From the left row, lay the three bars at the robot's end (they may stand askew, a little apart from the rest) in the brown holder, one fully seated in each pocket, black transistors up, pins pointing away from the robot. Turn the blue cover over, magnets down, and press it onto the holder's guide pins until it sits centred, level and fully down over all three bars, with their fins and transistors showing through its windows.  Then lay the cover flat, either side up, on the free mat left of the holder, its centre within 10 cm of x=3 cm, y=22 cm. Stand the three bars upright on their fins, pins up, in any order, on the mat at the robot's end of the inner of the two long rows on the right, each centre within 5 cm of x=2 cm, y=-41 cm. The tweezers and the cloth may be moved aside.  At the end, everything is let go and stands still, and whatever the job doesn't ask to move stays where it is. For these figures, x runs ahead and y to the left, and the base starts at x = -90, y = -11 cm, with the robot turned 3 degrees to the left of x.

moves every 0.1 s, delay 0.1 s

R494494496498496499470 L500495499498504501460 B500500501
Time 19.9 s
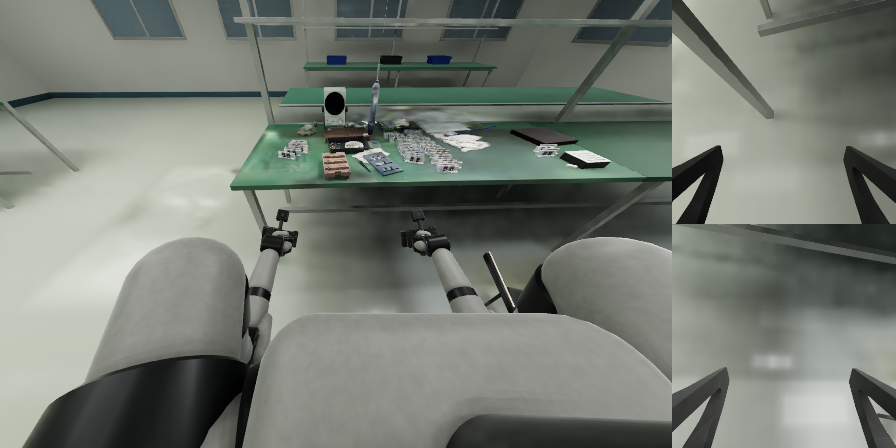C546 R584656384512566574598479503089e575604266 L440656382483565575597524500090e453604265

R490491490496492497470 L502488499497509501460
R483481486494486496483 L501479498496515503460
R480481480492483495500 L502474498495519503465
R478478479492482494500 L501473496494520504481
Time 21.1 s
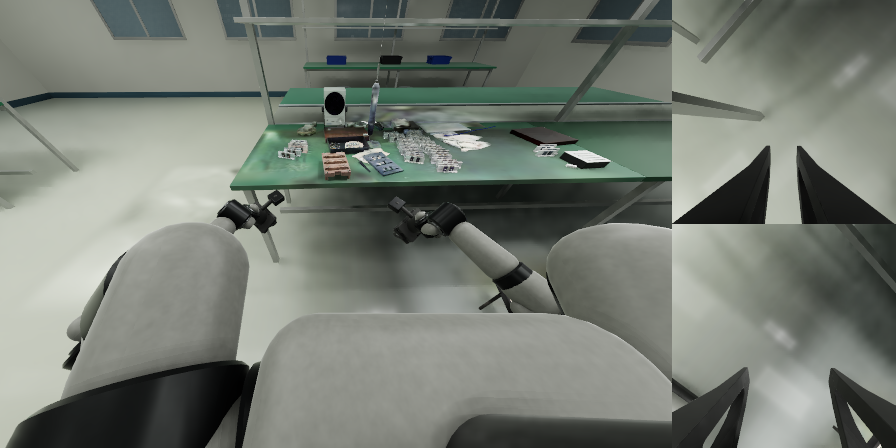C546 R558629366484584553570472566059e602583268 L438631378518581555571528436019e421578265

R480471483492482494500 L501473494494520504500
R481470484493483494500 L499473494494519505500
R481468485494483494500 L496475493493519505500
R480469485493483494500e505449520 L497476493492519505500
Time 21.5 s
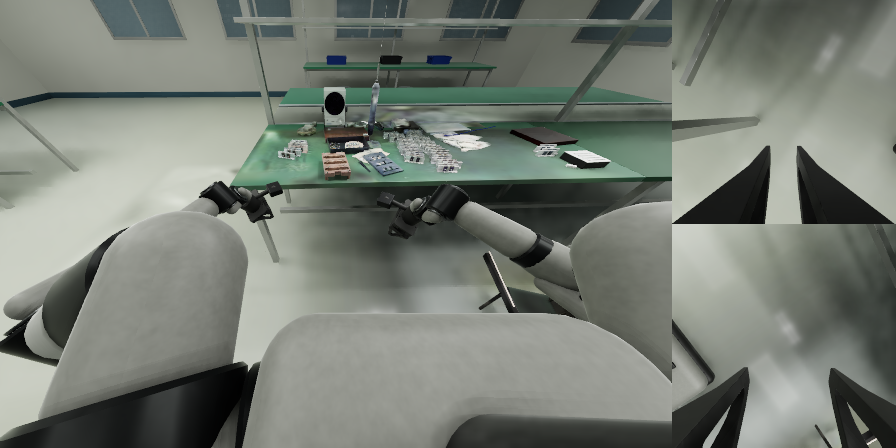C546 R547618359478590538548476584059e607567276 L438621375527587542550524417019e415565268

R481469486493483493500e501448519 L497475494493519505500
R482466488494483494500 L498474494493519505500
R483467489495483494500 L498475493493519505500
R481469487494483494500 L497475493493519505500
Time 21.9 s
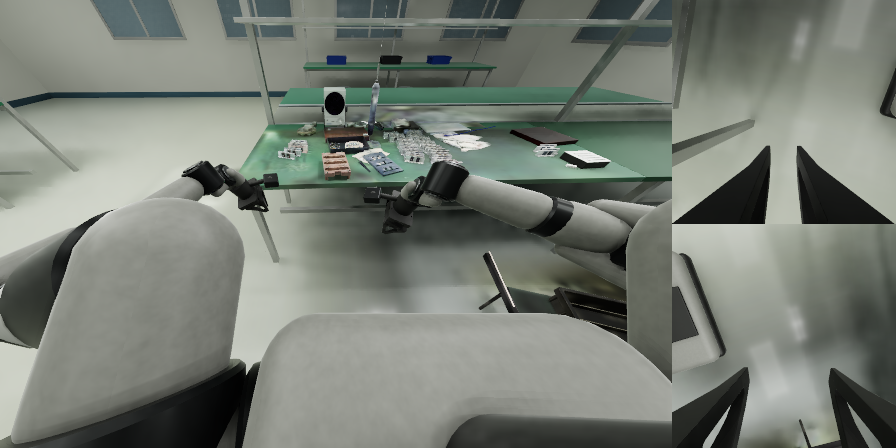C546 R537606351477595522523483596059e607549283 L437611373531592526525518405019e414556271

R480470487494483494500 L498475493493519505500
R477468487494483494500 L499475494493519504500
R478469487494483494500 L501475495493520504500
R477469487494482495500 L502476494493520504500e508479516
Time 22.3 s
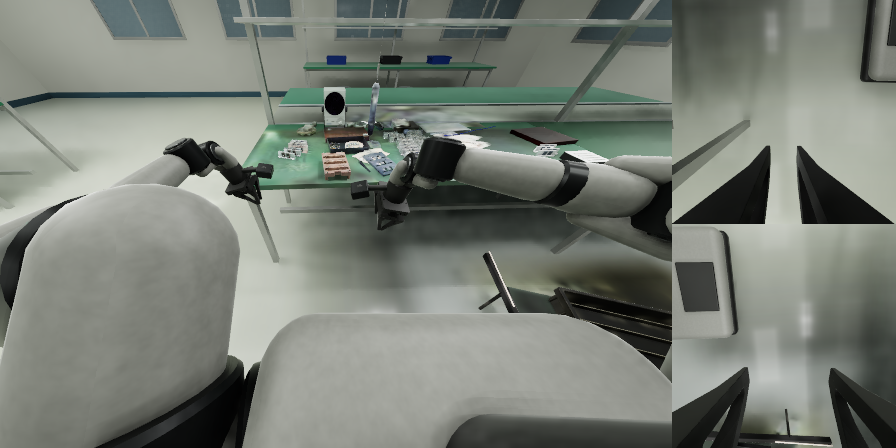C546 R529595344481598507498492600059e603535287 L435600371529595509499509400019e415549274

R478470486494482495500 L502476494493520504500e510476517
R488482493497490496500e488479505 L502482497496512502500
R497493500499497498500e494489502 L505489501499504500500
R503501502 L506500499
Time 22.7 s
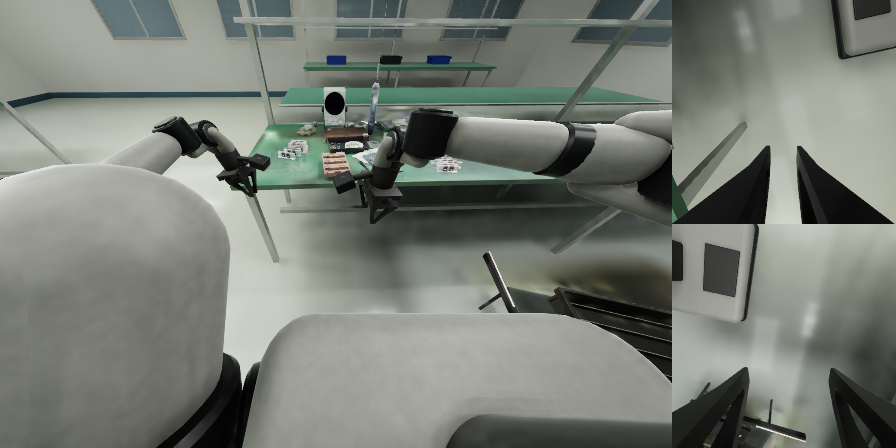C546 R521585339486599499478498597059e598526290 L433592369525597497479503402019e417543279

R503502501 L506504498
R502502500 L505503497
R503502500 L505503497
R503502500 L503502498
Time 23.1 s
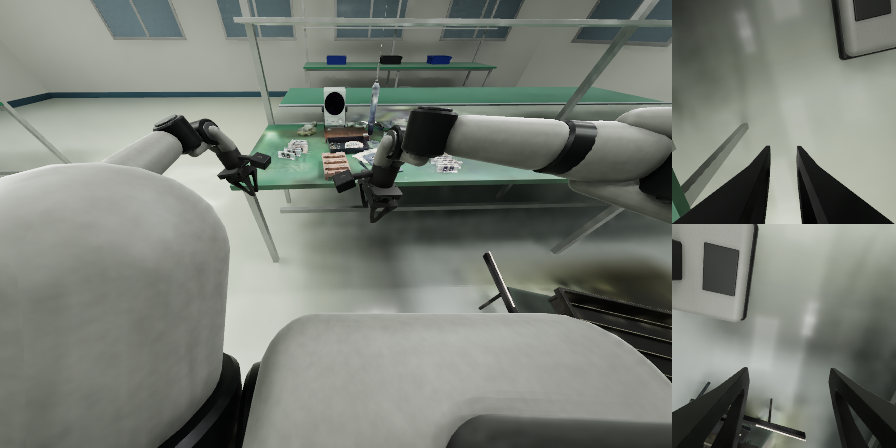C546 R521585340486599499478498598059e597525290 L434592369526597497479502402019e417543279

R501502499 L502502499
L502501499
hold
hold
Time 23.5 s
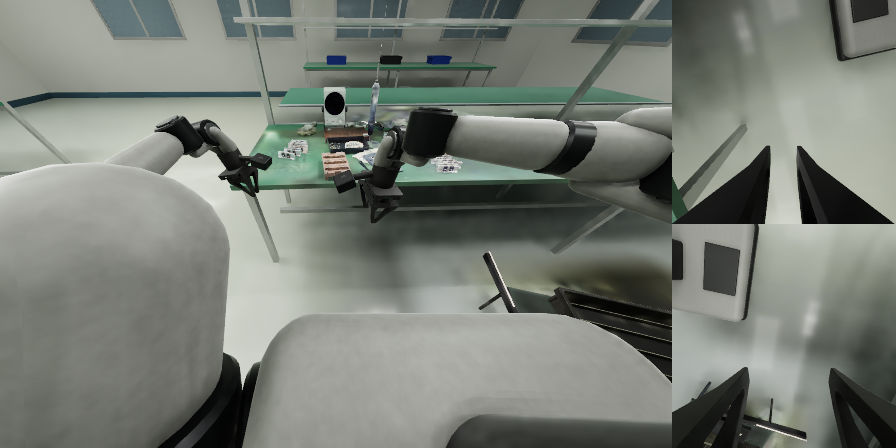C546 R521586339486599499478498598059e597525291 L435593369526596496478502402019e417543279

hold
B505501500
B510502499
B514503498
B518505498
B518505499
